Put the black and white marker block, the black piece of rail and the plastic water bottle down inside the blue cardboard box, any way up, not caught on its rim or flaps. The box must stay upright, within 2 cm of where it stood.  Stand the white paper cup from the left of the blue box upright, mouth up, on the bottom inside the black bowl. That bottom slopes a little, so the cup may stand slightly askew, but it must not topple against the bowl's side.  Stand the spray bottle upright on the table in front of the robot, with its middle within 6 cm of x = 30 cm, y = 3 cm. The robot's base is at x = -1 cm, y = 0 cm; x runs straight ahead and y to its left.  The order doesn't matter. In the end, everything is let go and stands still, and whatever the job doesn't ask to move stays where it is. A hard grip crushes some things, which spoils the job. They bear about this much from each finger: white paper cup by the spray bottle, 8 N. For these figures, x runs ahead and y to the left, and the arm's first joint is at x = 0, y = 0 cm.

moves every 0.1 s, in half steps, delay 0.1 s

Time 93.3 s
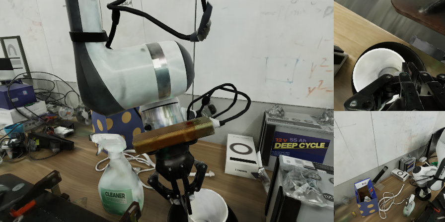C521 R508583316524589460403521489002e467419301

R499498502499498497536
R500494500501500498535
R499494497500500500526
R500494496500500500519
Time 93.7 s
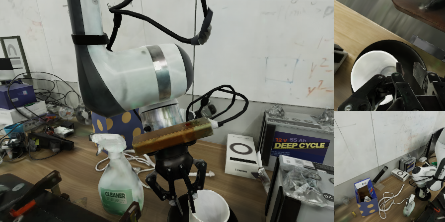C521 R508584316524588460403522489024e468420302

R499494497500500500510
R499494497
R499494497
R499494497
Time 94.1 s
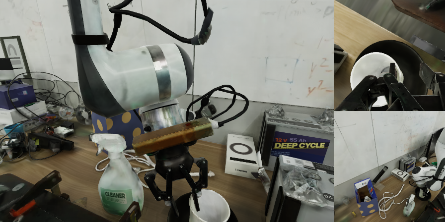C521 R508584316524588460403522489038e468420301

R499494497
R499494497
R499496497
R497496497
R496498494
R496498494
R497500497
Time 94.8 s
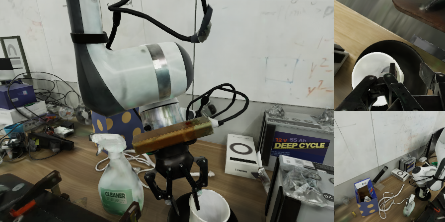C521 R508583316525589460403522489038e467420301

hold
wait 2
R498478505
R495456511
R491426516
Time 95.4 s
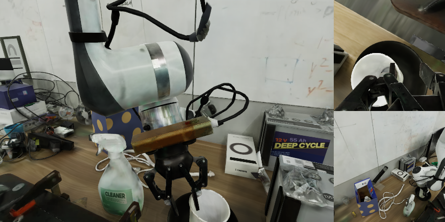C521 R508582316524589461403522489038e466419300

R488402517
R488388512
R488380508
R488396501
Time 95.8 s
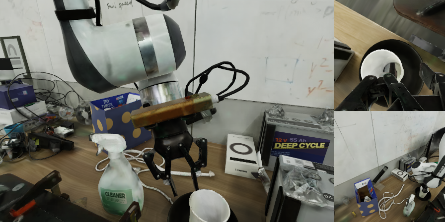C521 R507570319523589461403521490038e457413294

R487416499
R486448498
R485472500
R487488501
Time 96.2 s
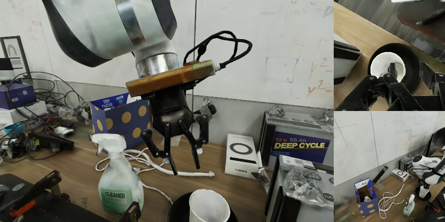C521 R507559319525589461403523490038e446409285

R489496504
R491498505
R492498507
R495498506
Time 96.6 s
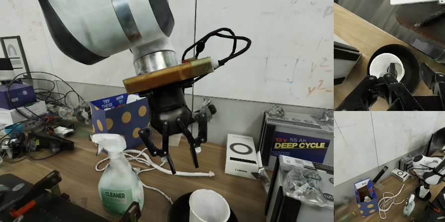C521 R506558319525589461403522489038e444409284

R498498505
R502498505
R505498504
R505498504
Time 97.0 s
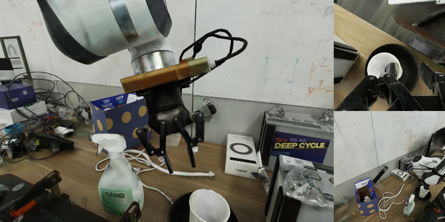C521 R505558319524589460403521489038e444409284

R504498502
R502500501
hold
hold
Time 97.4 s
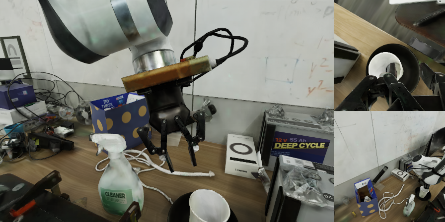C521 R506558319524588460403522489038e444409284

hold
hold
hold
hold
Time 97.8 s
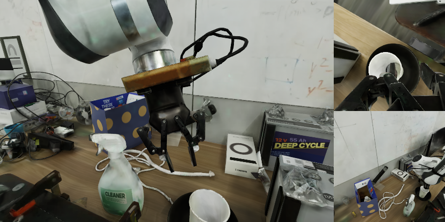C521 R506558319524588460403522489038e444409284

hold
hold
hold
hold
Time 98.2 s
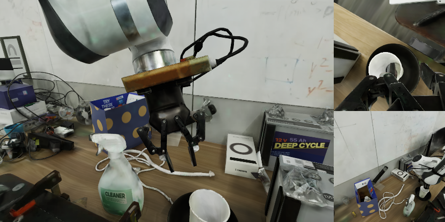C521 R506558319524588460403522489038e444409284

hold
hold
hold
hold
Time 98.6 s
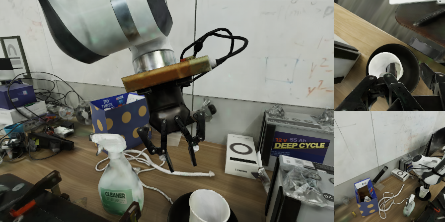C521 R506558319524588460403522489038e444409284

done
